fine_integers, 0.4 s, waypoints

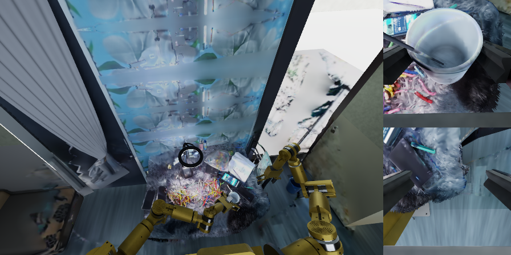R 441 -468 163, 3 0 -100, -1 -100 0, 91. L 376 -226 110, 41 -57 -71, -82 -57 -1, 76. Camera -58 78 1318, 70 -4 -71, -9 -99 -3
44082,-46789,16264,-31397,183,-442,9100,37640,-22607,11010,23257,-12150,9668,7602

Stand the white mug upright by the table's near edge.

44292,-46856,16364,-31410,202,-447,9100,37686,-22658,10169,23238,-12142,9699,6529
